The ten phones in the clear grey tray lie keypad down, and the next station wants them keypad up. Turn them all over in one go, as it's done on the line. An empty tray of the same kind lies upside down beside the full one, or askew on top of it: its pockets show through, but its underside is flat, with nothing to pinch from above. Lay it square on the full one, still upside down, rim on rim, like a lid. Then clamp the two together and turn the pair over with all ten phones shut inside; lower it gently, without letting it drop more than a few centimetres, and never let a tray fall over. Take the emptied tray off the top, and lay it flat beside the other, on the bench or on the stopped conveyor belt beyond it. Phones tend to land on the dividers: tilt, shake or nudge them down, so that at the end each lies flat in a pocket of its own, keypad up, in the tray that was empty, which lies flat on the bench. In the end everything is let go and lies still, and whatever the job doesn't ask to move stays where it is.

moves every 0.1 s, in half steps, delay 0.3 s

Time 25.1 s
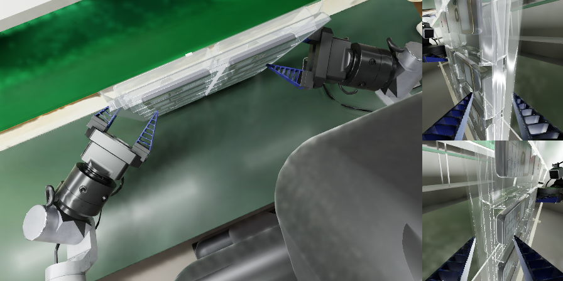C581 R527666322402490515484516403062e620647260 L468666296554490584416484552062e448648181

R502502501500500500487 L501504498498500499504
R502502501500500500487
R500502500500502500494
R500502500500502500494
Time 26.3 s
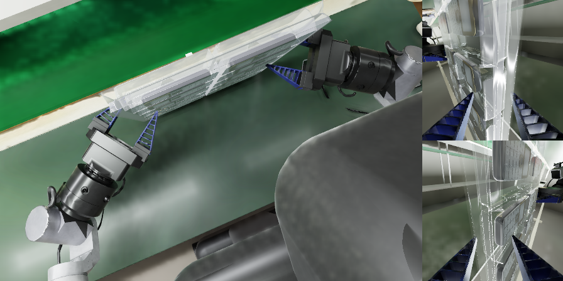C581 R527666322402490516483516403057e620647259 L468666295553490584416485551060e449648181

R507480499472500490500 L507480499473500488500
R512484497468498488500 L515484496470500484500
R515484496467498485500 L518486495470502484500
R520490494465500485500 L522490495467502485500
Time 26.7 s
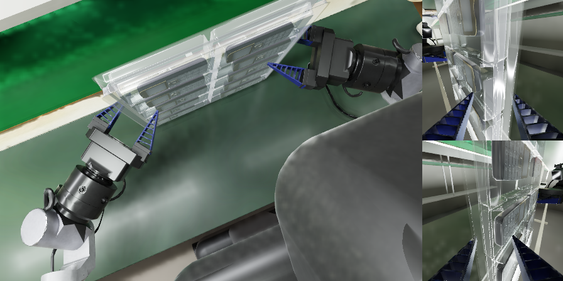C581 R528665322401498517483504402057e626643258 L469665295552498585415497552060e445643177

R523492493466500487500 L524492495467500485500
R526500490466500487500 L529498493470500484504
R528504491467500485500 L532502492468500484500
R531512490465500485500 L534510493467502485500
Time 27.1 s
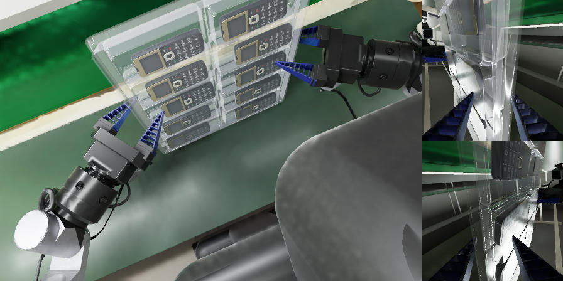C581 R531664321402514516482481403057e636632260 L472665294553514584416520550059e436634173

R531520490465498485500 L536514494469502486500
R533530490465498485500e513462521 L536524494467502485500
R533532490467500485500e508470521 L537530495467500485500
R533538490467500485500 L537536495469500486500
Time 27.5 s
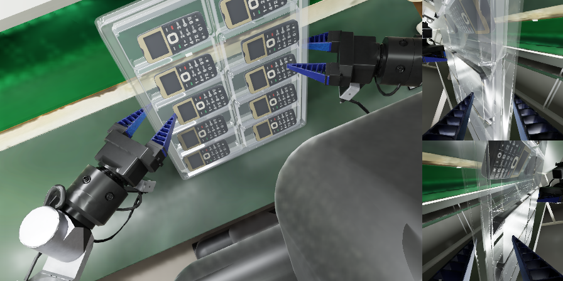C581 R538668319405528510478459411057e642621264 L478668291556528578419542542059e427624176

R533544490465498485500 L538540493468502484500
R531550490464498486500 L536546494468502484500
R530552491466498487500 L535550496467502485500
R528556491467498485500 L533554495467502485500
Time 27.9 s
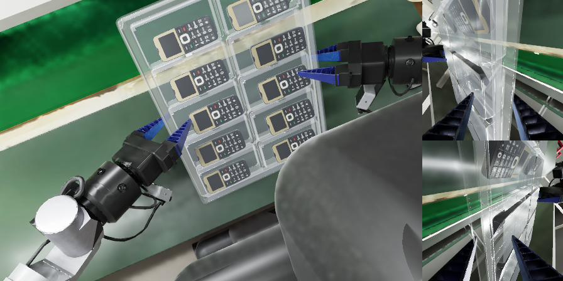C581 R545677317409541502472440425056e644614269 L486677289559541569425560528059e420618186

R525558494467498485500 L532556497470500484500
R515534496480498491500 L520532500483500490500
R511534496482500492500 L514532502482502492500
R515550496473500488500 L519548502473502486500
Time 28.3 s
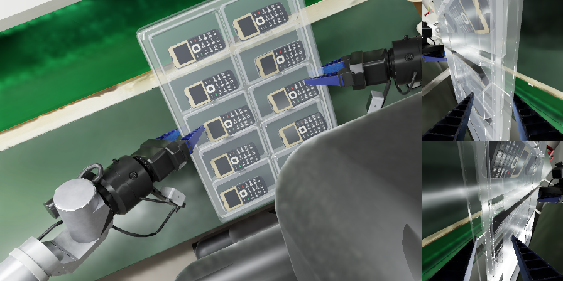C581 R552689314414550490465427442056e641614275 L492689287565550557433574511059e418617198

R510538498479500493500 L516536503481500489500
R508538501479498493500 L514536504482500492500
R507546499474498489500 L514546502477500488500
R504534500482500492500 L509534504484500491500e514522524
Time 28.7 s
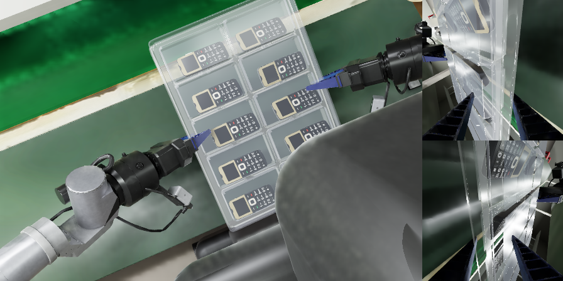C581 R556699313418554481458421455056e637617280 L496699286569554548439579498058e419619207

R502526501486500496500 L506526505487500494500
R502528501485500495500 L506524507486500492500
R499524502487500494500 L504524506488500492500
R498518504491498496500 L503518508492500494500
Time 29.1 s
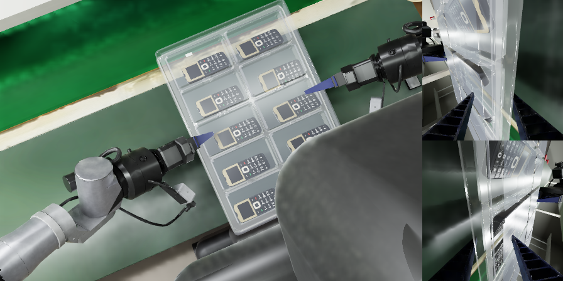C581 R558708312422556473453418467056e631623284 L498708285572556541444582487058e421623214

R499514502492498499500 L504512506494500495500
R497510501492500499500 L503508508495500496500
R499506502494500499500 L503504508
R498506504 L503504508499500497500
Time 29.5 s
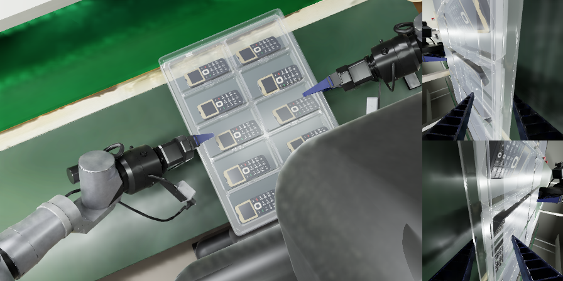C581 R558714312424556468450418473056e626627287 L498714284575556536447583479058e423626217

R497506503 L504506506
R497504503498500499500 L504504506
R497502503 L504500506
R497500503 L503498508
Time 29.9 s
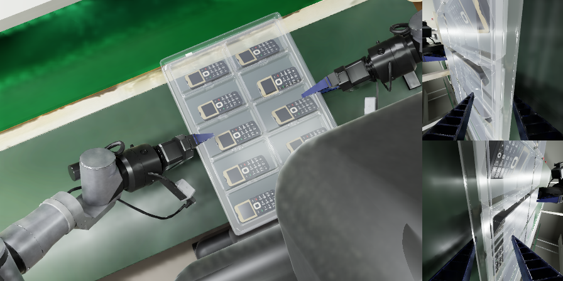C581 R558716312424556466449417476056e622630288 L498716285575556534448583477058e425627219

R498498504 L504496506e505508494
R498494504 L506492507e503506493
R497494503 L506492507
R497494503 L504492506
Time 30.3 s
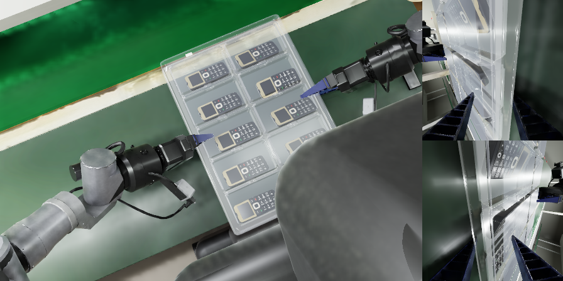C581 R558718312425556466448417477056e621631288 L498718285575557534448582477058e426629219

R497494503 L504492506
R497494501 L505492504
R497496501 L505494504
L504496502
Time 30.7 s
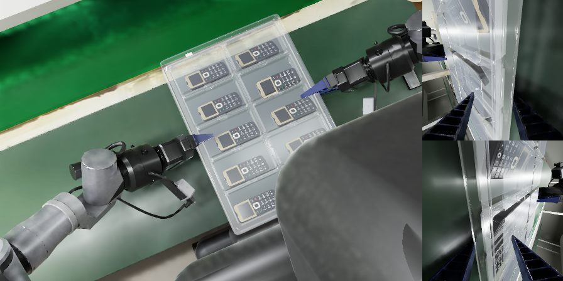C581 R558718312425556466449417477056e621631288 L498718285575556534448583477058e426629218

L504496502
L504496502
L504498502
R496496498499500502514 L504496502498500499514
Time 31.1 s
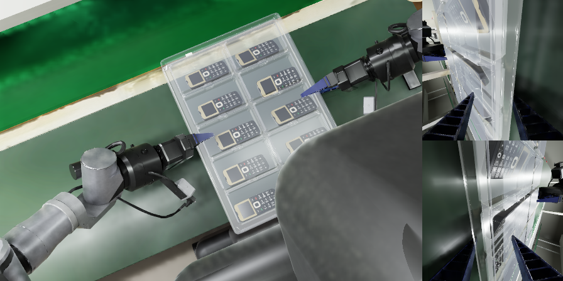C581 R558718313425556466449417477056e621630288 L498718285575556534449583477058e426629218

R496494498499500502508 L504492502498500499508
R503494499 L497494497
R510496502 L489500495
R517498505 L484502493
R520502509 L475504491
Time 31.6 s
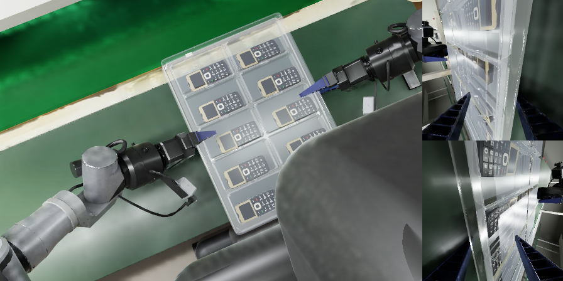C581 R558717312424556466449417477066e621630289 L499716286576556534449583477069e426629218

R521500512 L472506490
R521500512 L474506490
R527498514 L468502488
R528496515 L464500488
